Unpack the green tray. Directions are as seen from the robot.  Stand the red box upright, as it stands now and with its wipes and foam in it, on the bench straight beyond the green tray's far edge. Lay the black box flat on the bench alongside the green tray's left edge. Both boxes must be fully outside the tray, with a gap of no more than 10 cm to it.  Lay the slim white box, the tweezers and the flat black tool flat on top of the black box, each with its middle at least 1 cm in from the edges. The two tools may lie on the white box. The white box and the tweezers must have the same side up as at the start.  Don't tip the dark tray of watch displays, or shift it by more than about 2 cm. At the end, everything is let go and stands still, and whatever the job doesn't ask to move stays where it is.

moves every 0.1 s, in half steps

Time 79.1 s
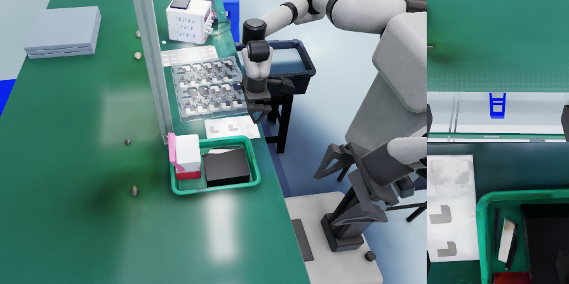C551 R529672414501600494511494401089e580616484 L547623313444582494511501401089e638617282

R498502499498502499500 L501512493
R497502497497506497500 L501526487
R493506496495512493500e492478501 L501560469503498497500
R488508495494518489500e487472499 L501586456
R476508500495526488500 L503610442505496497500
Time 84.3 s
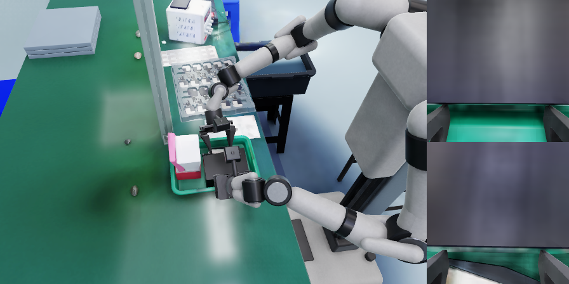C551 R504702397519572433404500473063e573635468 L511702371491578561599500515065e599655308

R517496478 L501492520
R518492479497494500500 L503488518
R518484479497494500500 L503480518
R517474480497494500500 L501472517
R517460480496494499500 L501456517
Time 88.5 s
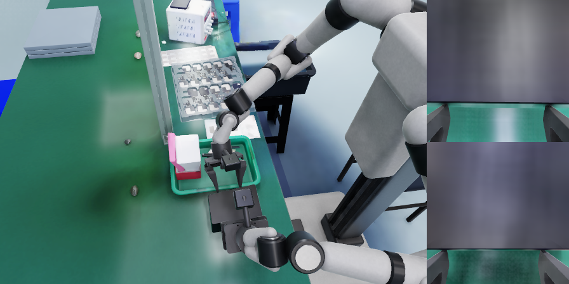C551 R509693356517573434403500475063e564641452 L515691329491578561599500515065e610644291

R518536452496494499500 L507548485e501498498
R514534472496494502500 L503540508e496500502
R515526476494494500500 L505532512
R510512477493496502500 L499518513
R509510481496496502500 L500516516
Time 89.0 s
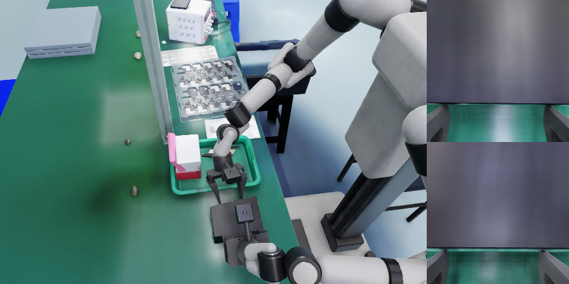C551 R510702353518572434403501474063e565644448 L516701326491579561599499515065e611645291

R506506490 L499508510
R503504500 L499504504
R499500510 L501498496
R497494519 L505494485
R497492521 L504490480
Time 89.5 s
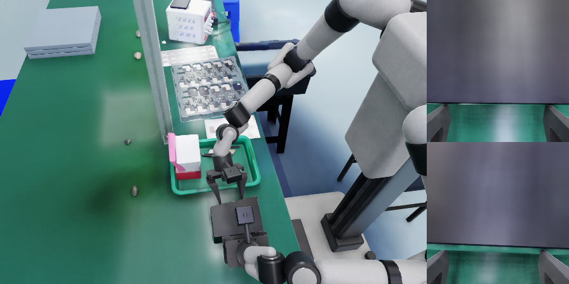C551 R511701353520571432404500472063e565645448 L515701326491577564599501513064e610645291

R496490520 L504490477
R493494518 L504496483e501484487
R494498513 L504500490e499488489
R495498506 L502504491
R495498506 L500502494
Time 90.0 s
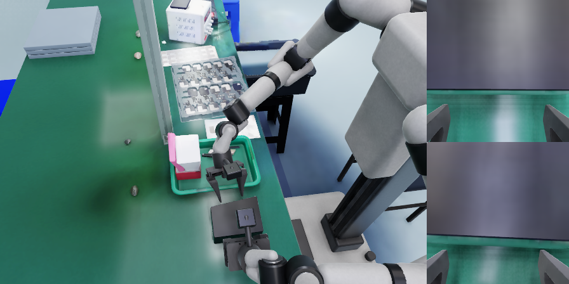C551 R511701355521571432404500471063e565644449 L516699324491577564599500513064e610643289

R496500505 L501504493
R497500503 L502504494
R499500502 L501504496
hold
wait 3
R498490506500500500495 L501492498500500500494
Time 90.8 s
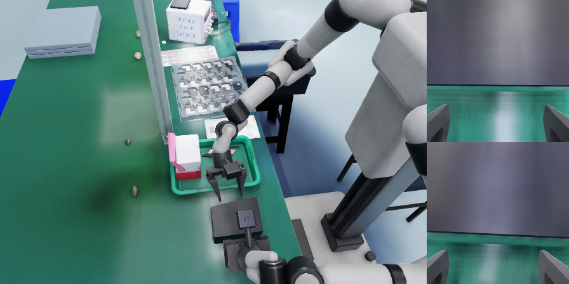C551 R511700355520571432404500471062e565643450 L516700323491577563599500513063e610643289

R496482510500500500495 L500482497500500500494
R495464524500502500492 L500464497500500500491
R495450536500502500495 L495450496498498499494
R493456557500518497489 L489452509504488498489
R491466569497532495492 L485462524510478498492
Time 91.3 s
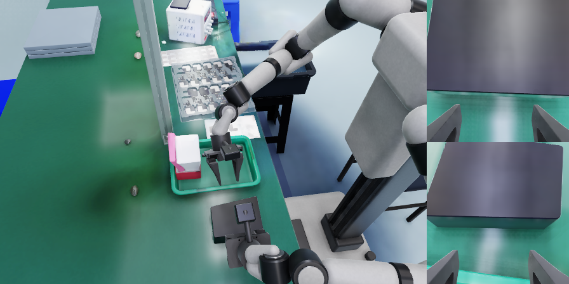C551 R508688363515569430403498478046e568640458 L514691324488576564598500518046e611641288

R493492581494548492488 L473474543514466502488e509518514
R500514588492556488492 L470490556518460500492
R503522590493556486488 L469496563520460499488
R503520588493556486493 L468498570520460499492
R493518584492556488488 L465496570521460500488
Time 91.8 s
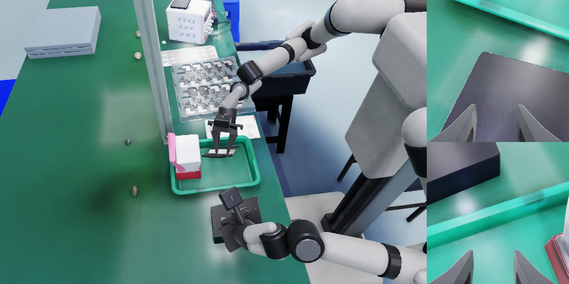C551 R503685384483563424403504525026e583641471 L505688337464567565586495552026e612650296

R489522580492556488492 L465496568521460500492
R485524569491556486490 L465500565521458500490
R483522559489556488495 L465500568521460500495
R475520553489556488493 L465500568520460499493
R469518548489556488500 L462500565518458500495
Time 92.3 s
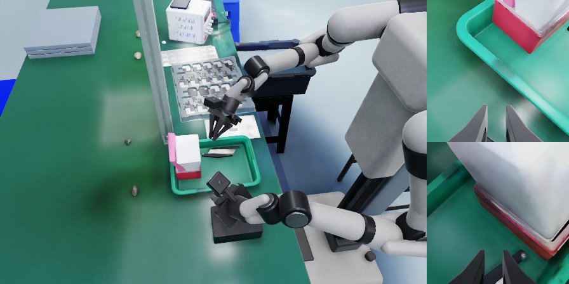C551 R495688402451560436428514568011e596649469 L496689353441556558562485577011e611662315

R465516544488554490495 L465500562520460501495
R462516544489554491500 L467504559520462499500
R472522539491544489500 L475510544515468498500
R478520531491536492500e504526461 L480506538514474499500
R487518521495524493496e501514477 L486504522508482499495
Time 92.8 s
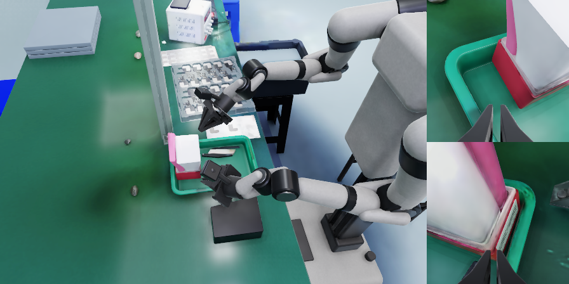C551 R486689411433558454458521588002e598658458 L489690365426549547539474589003e610668336

R494516513497516495500 L491502516506488500495
R499512507497508495500 L496500505503494500500
R502512504498504496500
R505514504
R506514502
R504512501
R504512501
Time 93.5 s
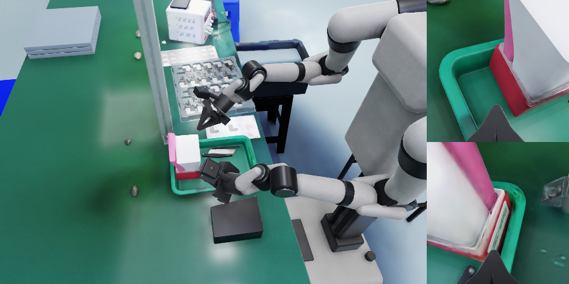C551 R485689412431558456463523590000e598659456 L488690367425548545535472589000e610668339

R503510503
R504508501
R503506500
R503504500
hold
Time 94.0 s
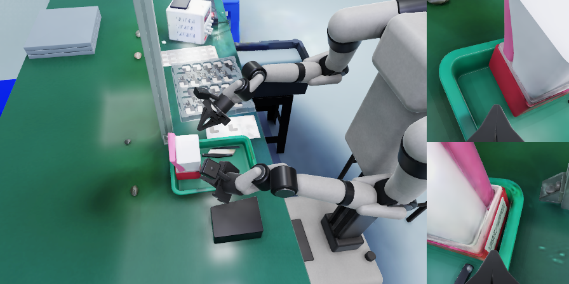C551 R485690413431558457463523590000e598659456 L488690367425548545535472589000e609668340

hold
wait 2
R494504498 L495504503
R490510496 L489510509
R474518496 L476520519
R461518487 L465522531
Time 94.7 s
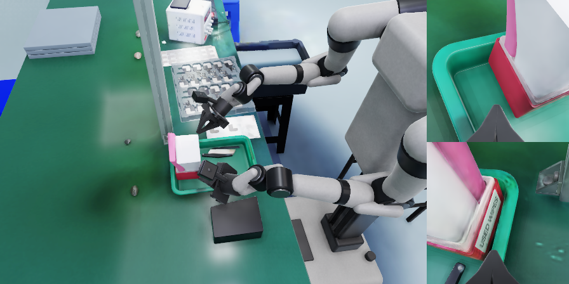C551 R483695413432560458465524591000e597659455 L486695369425549545535471589000e607668341

R455518485 L460518534
R455516482 L458518533
R463510481 L465514525
R470502482 L473508519
R480494480 L484500515
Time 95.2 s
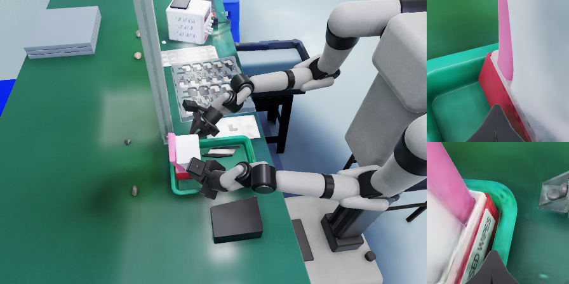C551 R476701410432560458465524591000e590659451 L479700376425549545535471589000e600667345

R489492480 L490496518
R494490479 L496494520
R497492482 L498496517
R497492482 L500494518
R500492476 L500494524
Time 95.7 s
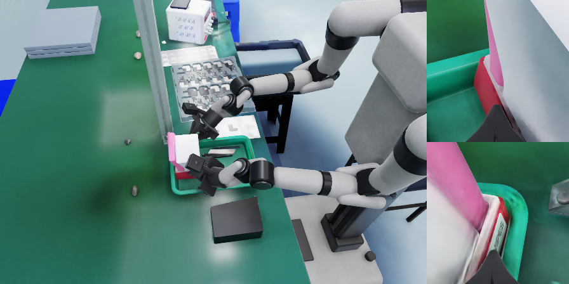C551 R476701408431560460466522591000e589660450 L478700378424550543534473590000e599666346

R500488479 L500492521
R500486479496494502500 L500490518
R501476477496494502500 L501480517
R503470476496494502500 L502472515
R503458476495494506500 L502462515503502505500
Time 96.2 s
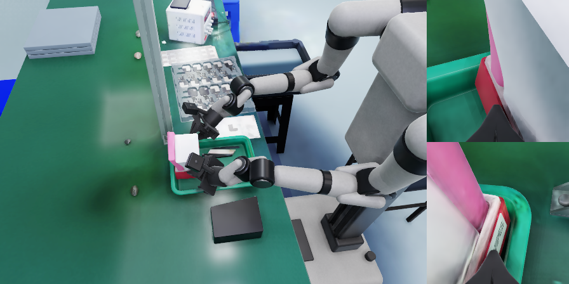C551 R476699407431560460466521591000e590660450 L478698377424550541532474591000e600666346

R501456477495496509500 L504460517502502507500
R503452479495496512500 L507458519503504508500
R506454478495494512500 L507458519504506511500
R504456480494494510500 L507462519504506511500
R504460480494496510500 L506466521502506510500
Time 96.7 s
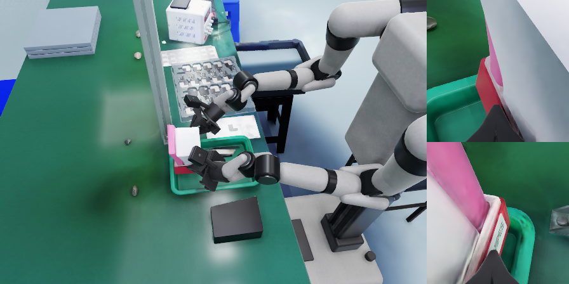C551 R476691406427555460464519591000e591660451 L478690376420545540533477591000e602667346

R503468481494496510500 L506474521503506508500
R501474480493496508500 L506480521503506505500
R501480480496494505500 L504486522503506503500
R500482482496494505500 L504488522503506503500
R500484482495496503500 L504490522504506501500
R500482482495496503500 L504490522504506501500
R500482482495494503500 L504490522504506501500
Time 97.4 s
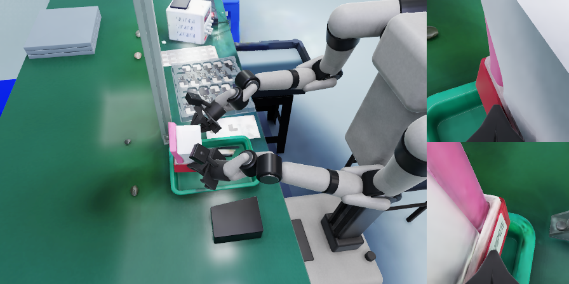C551 R476689406426553460464518591000e592660451 L478688376419543540534479591000e603667345

R500484482495496503500 L504490522504506501500
R503488481495496503500 L503492521504504501500
R502486483495496503500 L503492521504504501500
R502486483496496502500 L503494521504506501500
R500486482496494502500 L503492521504506501500
R500486482495496503500 L503492521504506501500
R503490481496496502500e501504493 L504492520504506501500
R503490481496494502500 L504492520504506501500
R500486482495494503500 L504494522504506501500
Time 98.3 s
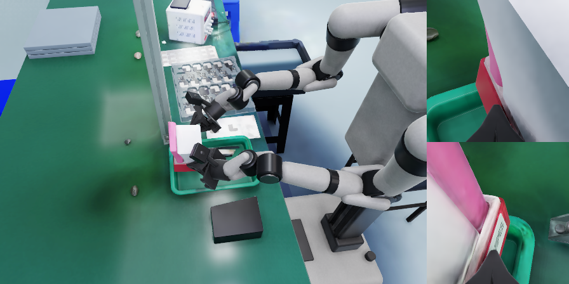C551 R476688406425553460463518591000e592660451 L478687376419542540534479592000e603667345

R503488481496496502500 L504494522504506501500
R503490481496496502500 L503492521504506501500
R503490481496496502500 L503492521504506501500
R500490479496494502500 L500494518504504501500
R497490476496494502500 L497494516504504501500
R487492470494494500500 L488494508
R477492462494494500500 L480494501
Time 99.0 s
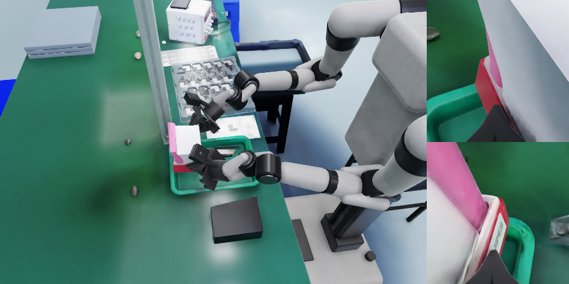C551 R475689405425553460464518591000e590660450 L477688375419543540534479592000e601667345

R466488454495492503500 L467492492
R458486450496492502500 L460490489504502501500
R454484447495492503500 L455490488
R451482447495494503500 L454486486
R451484444495492503500 L452488485504502501500
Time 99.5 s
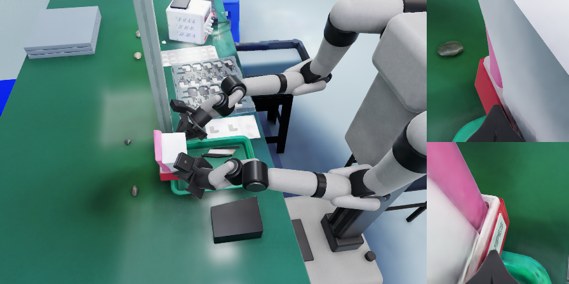C551 R464690398427554458462519591000e580658444 L468688368419543539533479592000e593664344

R451484444495492503500 L452488485
R451480447495492503500 L452486485506502502500
R449480445495492503500 L451484484505500504500
R451488447496494505500 L454490486
R455492448497494503500 L455498488
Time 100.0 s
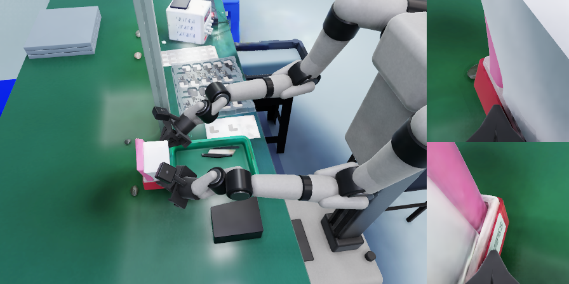C551 R453690391427553457460519590000e569654438 L456689361418543538531478592000e583660343

R473504458496494499500 L471510496504502498500
R486510467495494496500 L485516505504502495500
R495516475497494497500 L492520512505502494500
R497518476497494497500 L497524513504504495500
R497512476497496497500 L497516513504504495500
